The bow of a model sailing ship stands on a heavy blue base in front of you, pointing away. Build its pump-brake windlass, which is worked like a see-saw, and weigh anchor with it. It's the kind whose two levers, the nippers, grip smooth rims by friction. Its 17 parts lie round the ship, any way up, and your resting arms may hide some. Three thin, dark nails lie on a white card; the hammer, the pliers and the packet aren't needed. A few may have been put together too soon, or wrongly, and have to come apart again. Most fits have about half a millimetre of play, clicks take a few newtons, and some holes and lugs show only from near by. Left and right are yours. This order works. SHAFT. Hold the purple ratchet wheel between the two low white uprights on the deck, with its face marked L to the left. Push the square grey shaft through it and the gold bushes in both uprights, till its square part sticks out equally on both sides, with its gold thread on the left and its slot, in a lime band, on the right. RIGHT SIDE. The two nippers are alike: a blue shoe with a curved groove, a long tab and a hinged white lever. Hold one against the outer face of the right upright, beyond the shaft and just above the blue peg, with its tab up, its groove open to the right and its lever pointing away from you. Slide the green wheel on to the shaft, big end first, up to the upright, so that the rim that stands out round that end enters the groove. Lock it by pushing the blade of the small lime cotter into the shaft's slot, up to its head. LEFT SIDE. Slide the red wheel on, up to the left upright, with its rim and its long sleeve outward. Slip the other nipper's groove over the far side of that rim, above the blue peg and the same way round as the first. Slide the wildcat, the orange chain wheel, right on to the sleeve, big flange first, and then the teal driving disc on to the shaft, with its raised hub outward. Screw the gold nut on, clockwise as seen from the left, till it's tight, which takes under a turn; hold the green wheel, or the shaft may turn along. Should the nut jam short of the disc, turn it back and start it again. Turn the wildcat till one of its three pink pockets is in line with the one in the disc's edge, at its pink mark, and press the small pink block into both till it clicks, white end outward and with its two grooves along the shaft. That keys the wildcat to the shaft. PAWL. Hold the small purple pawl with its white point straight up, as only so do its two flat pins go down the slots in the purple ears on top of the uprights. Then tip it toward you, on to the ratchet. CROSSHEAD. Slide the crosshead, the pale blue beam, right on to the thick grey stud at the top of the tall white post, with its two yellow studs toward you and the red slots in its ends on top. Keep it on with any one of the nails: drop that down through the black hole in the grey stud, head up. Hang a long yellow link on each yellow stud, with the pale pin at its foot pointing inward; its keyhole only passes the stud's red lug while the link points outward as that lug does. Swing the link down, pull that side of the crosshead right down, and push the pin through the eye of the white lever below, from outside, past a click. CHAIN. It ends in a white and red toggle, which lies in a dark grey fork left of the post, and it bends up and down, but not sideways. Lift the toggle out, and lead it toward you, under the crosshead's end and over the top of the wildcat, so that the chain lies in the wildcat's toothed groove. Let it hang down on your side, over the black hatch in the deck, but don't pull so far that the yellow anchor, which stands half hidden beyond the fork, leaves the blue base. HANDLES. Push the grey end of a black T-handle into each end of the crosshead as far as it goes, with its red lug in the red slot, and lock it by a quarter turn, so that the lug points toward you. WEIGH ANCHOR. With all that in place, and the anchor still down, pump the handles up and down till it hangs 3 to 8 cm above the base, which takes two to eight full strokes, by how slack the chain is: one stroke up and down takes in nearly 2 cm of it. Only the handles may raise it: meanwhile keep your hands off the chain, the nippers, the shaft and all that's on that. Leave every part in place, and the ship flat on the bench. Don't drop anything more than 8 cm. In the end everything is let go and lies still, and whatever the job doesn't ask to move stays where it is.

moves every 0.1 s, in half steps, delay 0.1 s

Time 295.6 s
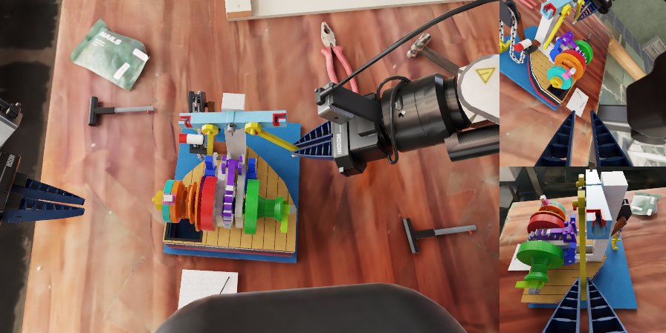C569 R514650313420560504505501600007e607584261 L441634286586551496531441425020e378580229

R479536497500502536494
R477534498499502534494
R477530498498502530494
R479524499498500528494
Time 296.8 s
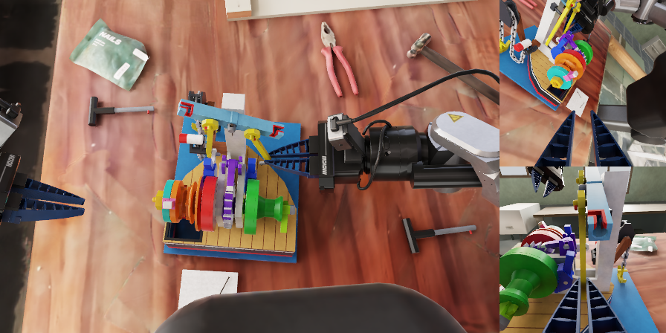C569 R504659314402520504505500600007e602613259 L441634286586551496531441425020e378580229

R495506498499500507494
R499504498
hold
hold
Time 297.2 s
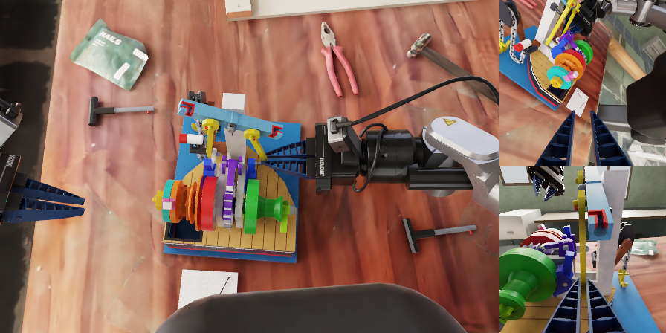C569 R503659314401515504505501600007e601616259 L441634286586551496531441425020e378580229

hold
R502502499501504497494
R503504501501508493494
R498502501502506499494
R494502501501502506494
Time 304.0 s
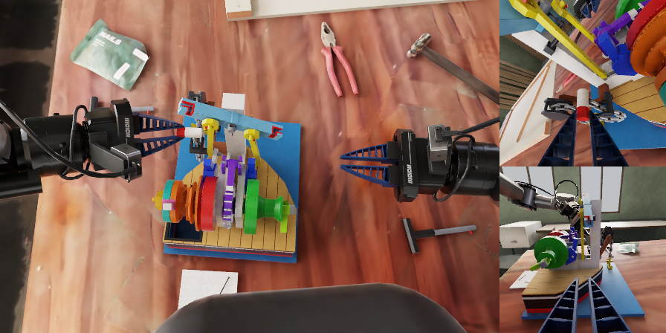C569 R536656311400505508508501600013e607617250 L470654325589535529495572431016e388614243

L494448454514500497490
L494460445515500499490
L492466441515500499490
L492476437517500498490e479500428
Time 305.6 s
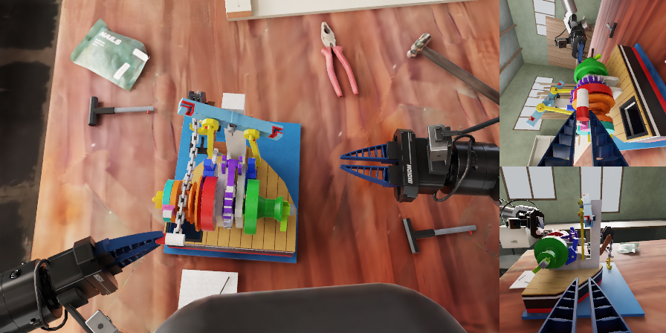C569 R536656311400505508508501600013e607617250 L466653280590509542498598482016e391626187

L500552504510500497490
L501532506506500499490
L503524510
L502524513503500501490
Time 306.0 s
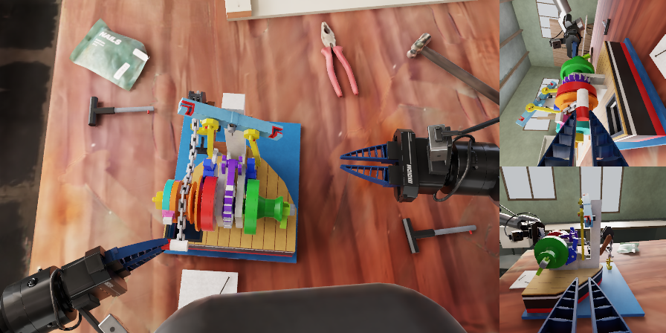C569 R536656311400505508508501600013e607616250 L466662280590505543500599488016e397634187

L502520513
L501516511502500499490
L502512508e515518508
L502510508e514516506
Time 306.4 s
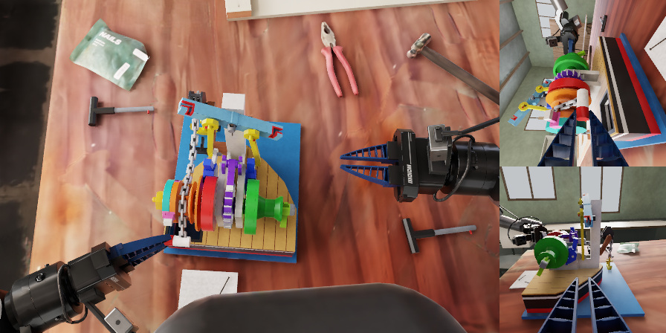C569 R536656311400505508508501600013e607616250 L466667282590505543499599489016e399637190

L501506506502500499490
L501506506
L501508506
L501510506
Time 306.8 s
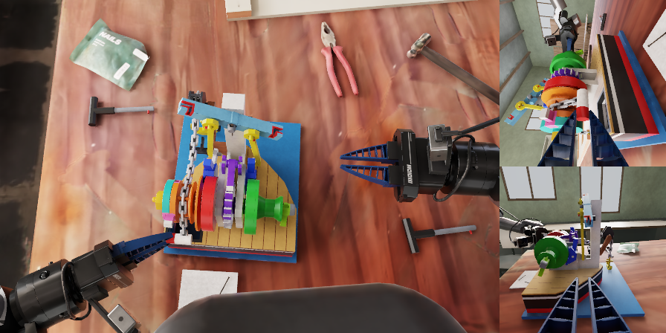C569 R536656311400505508508501600013e607616250 L466668284590504543500599490016e401639191

L500506504
hold
hold
hold
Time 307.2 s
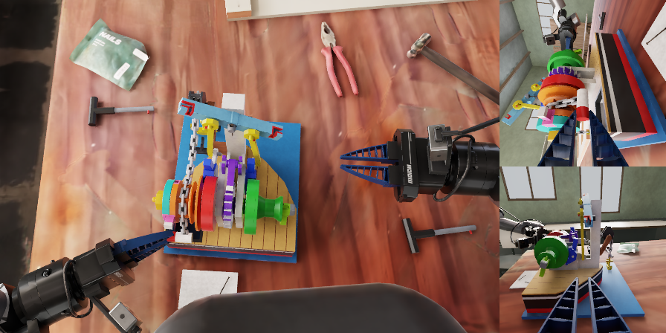C569 R536656311400505508508501600013e607616250 L466669284590504543500599490016e401640192

hold
L500502500503500501514
L502502499503500501509
R518510491501498488524 L500500500503500501506
R537520484501496479524
R558530477501494470514
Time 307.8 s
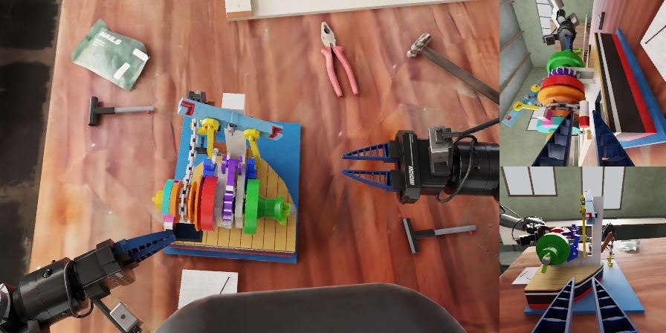C569 R540658310401512506506500600035e609613250 L466669284590504543499600491025e401640192

R566536471500494464500
R581542465501492457500
R593548462501490450500
R599550461502490447500
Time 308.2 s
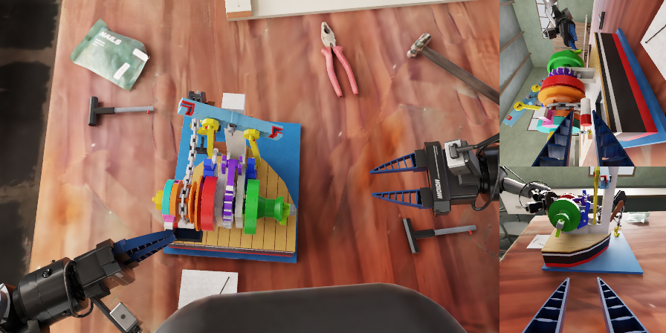C569 R553666303407537501501499600036e613604247 L466669284590504543499600492025e402640192

R603550459501490445500
R596548460501492450500
R587540465501492454500
R575536466501492462500
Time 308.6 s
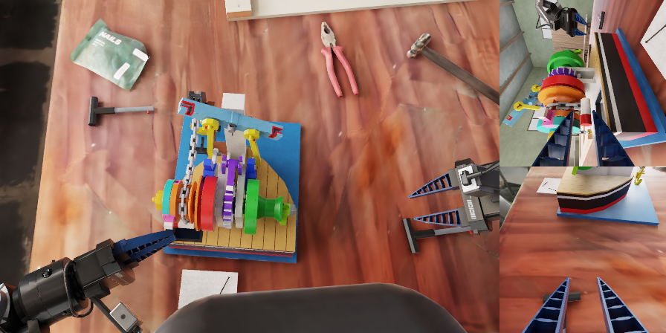C569 R573677295427569496493498600036e617593243 L466669284590504543499600492025e402640192

R564530472501492466500
R554526477499494471500
R545520482502496477500
R524512490501498488500
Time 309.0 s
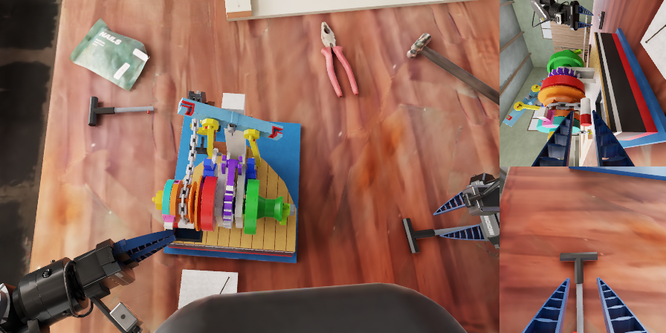C569 R586683290446584493488500599036e618587241 L466669284590504543499600492025e402640192

R508504494
R503502496
hold
hold
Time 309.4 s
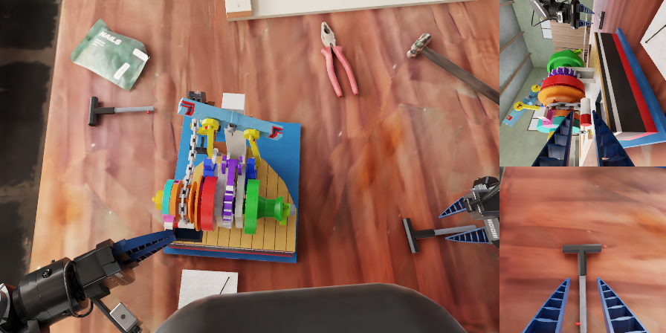C569 R588684289449585493487501599036e618586240 L466669284590504543499600492025e402640192

R494512496
R487522496
R481526494
R487522496
R492514497
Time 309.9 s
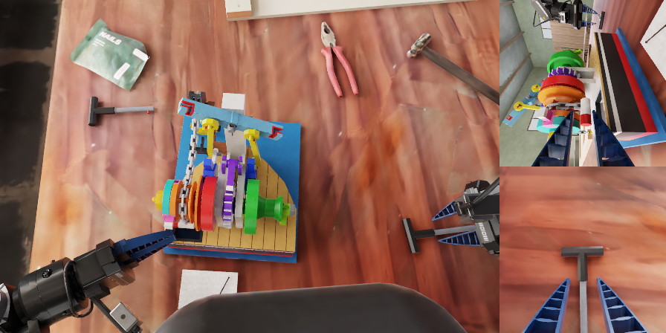C569 R585688289449585493487501599036e618588241 L466669284590504543499600492025e402640192

R492512497
R493512499
R492512497
R495512498
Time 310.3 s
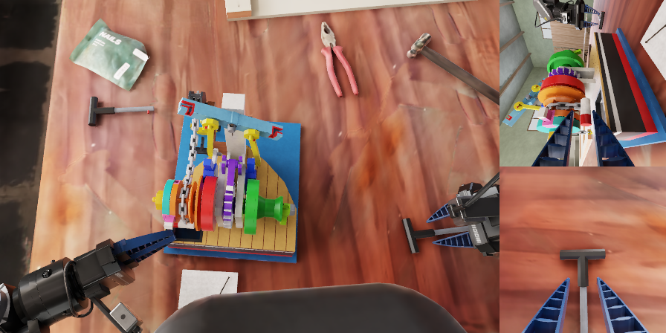C569 R584690289449585493487501599036e618589241 L466669284590504543499600492025e402640192

R494512496
R494512496
R495508498
R497504499
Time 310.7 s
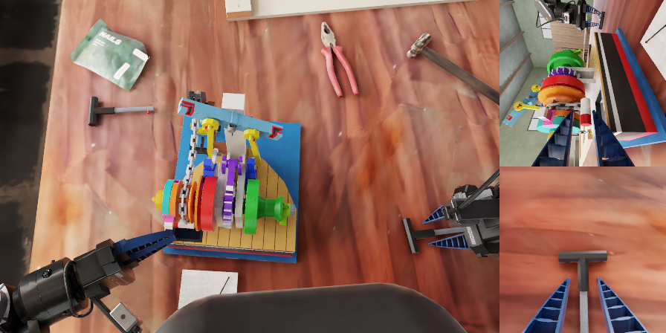C569 R583692288449585493487501599036e618590241 L466669284590504543499600492025e402640192

hold
R500502500500500500464
R500502500500500500464
R500502500500500500478
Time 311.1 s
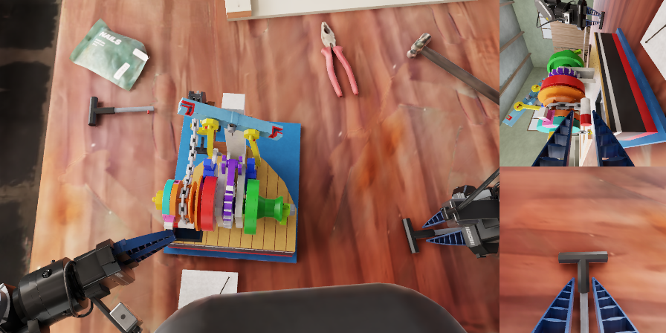C569 R583692288448585493487501599018e618590241 L466669284590504543499600492025e402640192

R500502500500500500486
R500500500500500500486
R500500500500500500486
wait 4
R500478500
R500456500
R480442497
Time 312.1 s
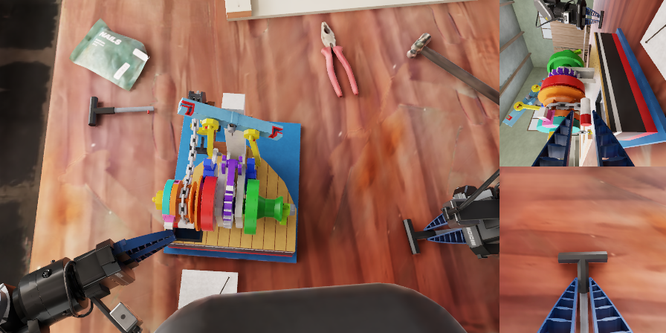C569 R583690288449585492487501599014e618589241 L466669284590504543499600492025e402640192

R461440490499498503490
R428452478495496507490
R404464470493494508490
R385468464492492511490 L478500489
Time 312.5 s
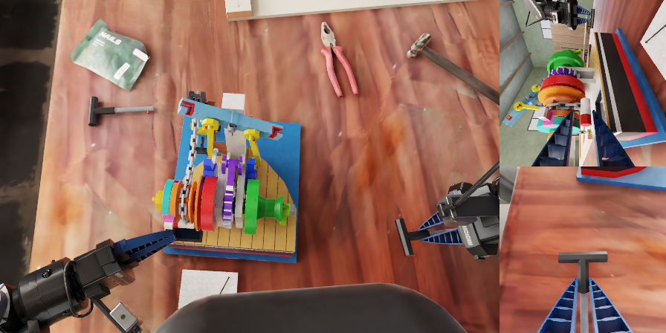C569 R572680284446584489487504599014e619582239 L466669284590504543499600492025e401640192

R379466465493492513490 L458498479497500499500
R375466462493492513490 L471494474478500493500
R375466461493492513490 L499488471461502486500
R377466461495492512490 L529482469447504480500
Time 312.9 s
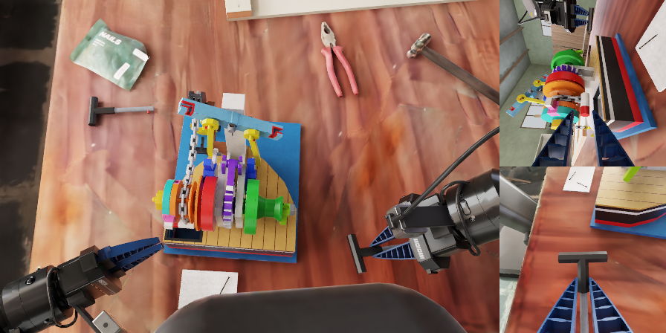C569 R548674276441578482483510598014e618583241 L461668280590505542503598481025e399637189

R381466464495492512490 L548480471439504477500
R393468467494492510490e488546529 L558476468434506475500e481478498
R403472468494492510490e486550530 L561474465430506473500e483482502
R416476471494494510490 L560474467430506473500
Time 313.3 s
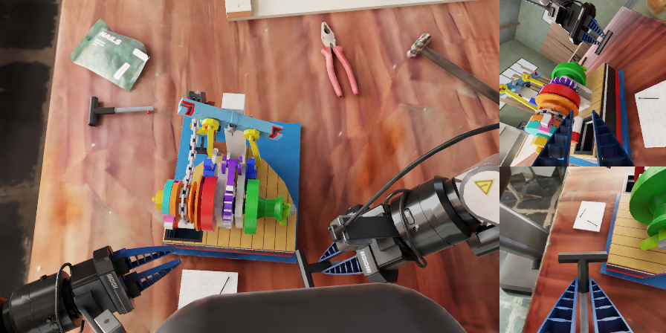C569 R525668269437573475478514597014e616590247 L471664274593507537519577438025e394631189

R425478475496496509490 L562474467430506473500
R438482480496496506490 L560474467431506475500
R448484482498496505490 L560474467433506474500
R470490490 L554476470438504475540e495500516
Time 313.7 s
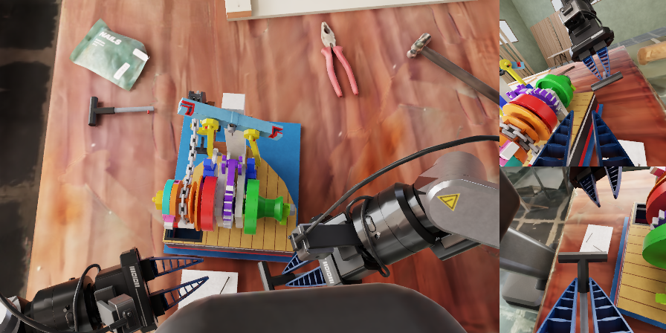C569 R511665264434569471475516596015e612596253 L483659268595506530527530409025e389627192

R491496496 L549478473444504477540e500504513
L550494479457504481540
L555510481467504488524
L550524488483502493512
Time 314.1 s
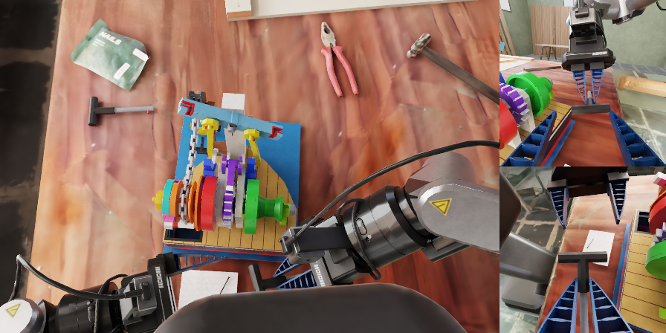C569 R509664264433568471474516595015e611598254 L495657263596503526527486405079e390629196

L544532493
L524522499
L508504498
L502500499
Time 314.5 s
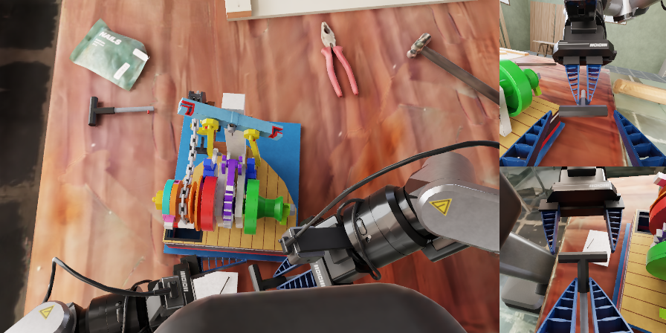C569 R509664263433568471474516595015e611598254 L500661262597502526526484405082e393633198

hold
L515502503498502501500
L528502506
L520500503
L517500503498502501500
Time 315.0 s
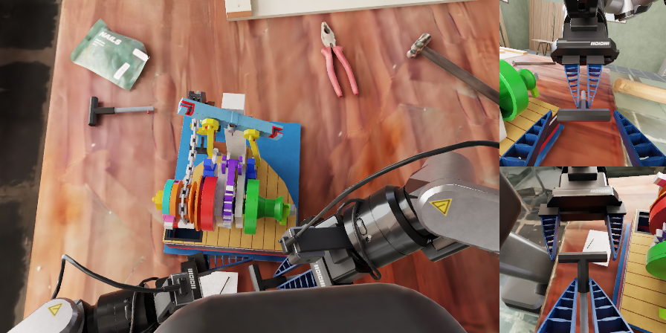C569 R509664263433568471474516595015e611597254 L503662263597503525525484405082e393635200

L520500503
L515498503
L514498502
L513500503
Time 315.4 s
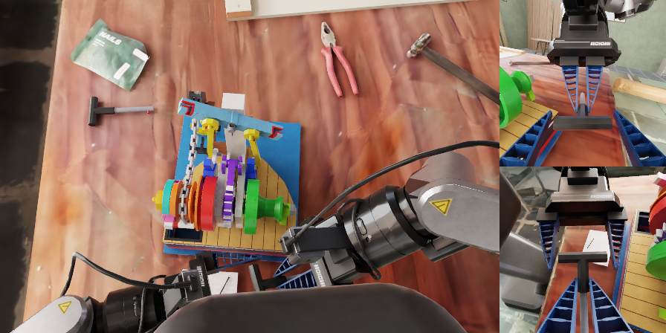C569 R509664263433568471474516595015e611597254 L506662263597503525525484405082e394636203

L513500503
L507500501
L507500501
L510500502
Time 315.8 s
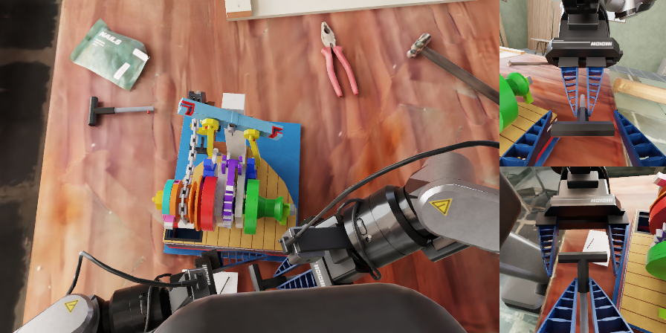C569 R509664263433568471474516595015e611597254 L508662264597503525525484404082e394637204

L513500503
L510500502
L505500502
hold
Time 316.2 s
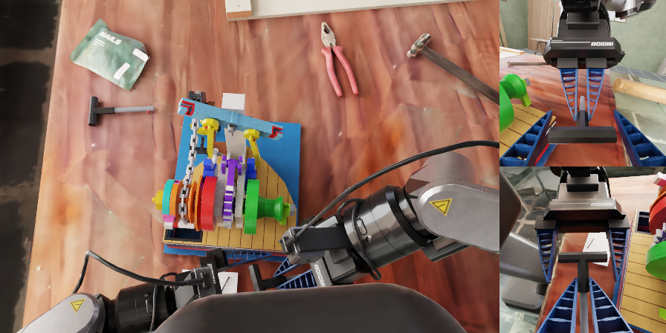C569 R509664263433568471474516595015e611597254 L510662264597503525525484404082e395638205

L500500500500500500469
L500500500500500500469
L500500500500500500482
L500500500500500500486
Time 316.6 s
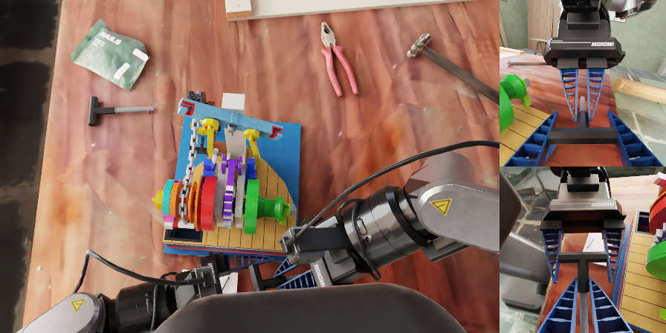C569 R509664263433568471474516595015e611597254 L510662264597503525525484404066e395638206

L500500500500500500486
L500500500500500500486
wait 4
R500500500500500500514
R500500500500500500513
R500500500500500500510
hold
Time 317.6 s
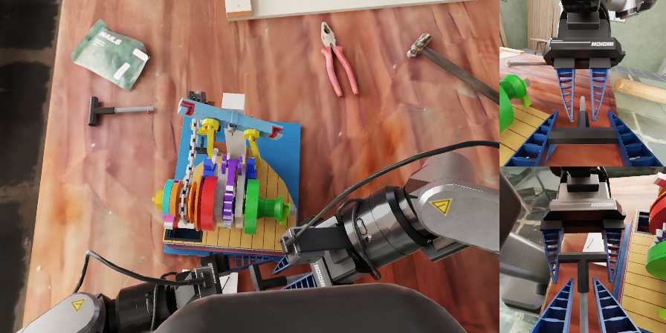C569 R509664263433568471474516595026e612597254 L510662264597503525525484404066e395638206

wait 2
R514484506
R530470514
R534462541502506508500
R531458561503512519500
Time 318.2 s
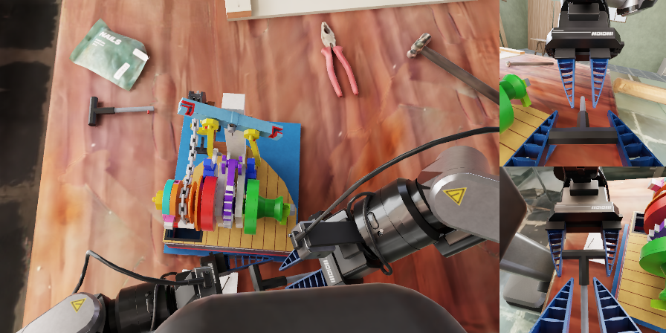C569 R512659266432567471474515595026e613594252 L510662264597503525525484404066e395638206

R526460586504522529510
R521460604504528538510
R522460614505532545505
R520458615504532547500
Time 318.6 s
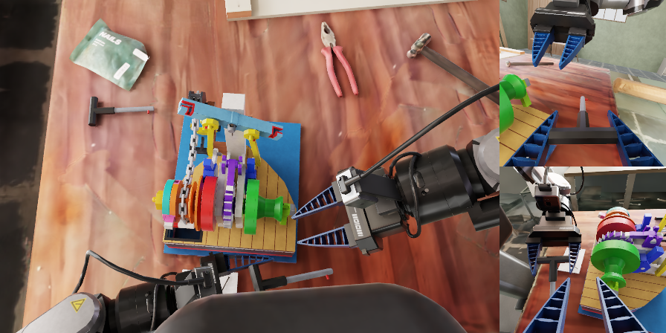C569 R516649284414548485485505599035e616595246 L510662264597503525525484404066e395638206

R518462605502530544500e491576487
R516464597502528539500e483580493
R500474583501520529500 L482498500488502499490
R484484571502512517500 L465496502474504497490
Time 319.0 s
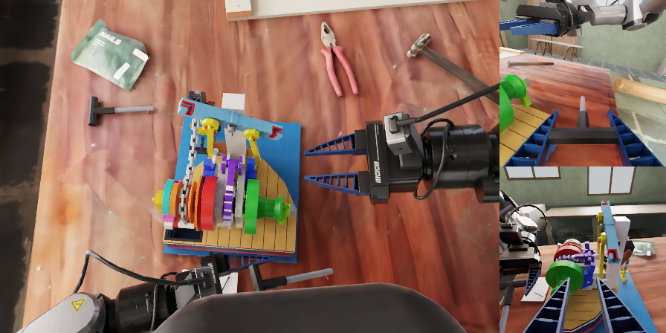C569 R519641306402521504505501600035e614607245 L509662264597503524524482405066e394637206

R470490556503504510500 L446494505464504496490
R466498544 L436494506460504496490
R478500523 L417488509451506496490
R492498506 L405480512441508494490
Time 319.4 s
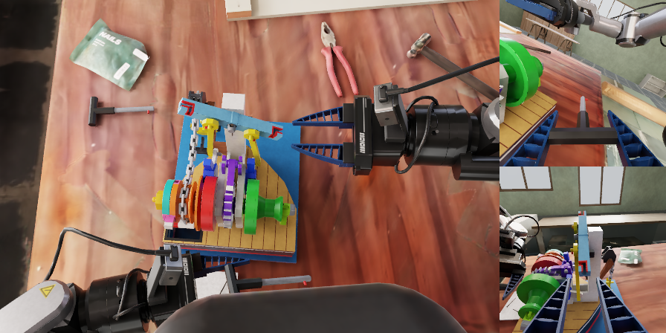C569 R514639316401515508508500600035e608614251 L498660264598505519520453414066e388628208

L402456527446506500490
L404432540455506505490e461412529
L420416559471506508490e472418537
L433414576480504510490
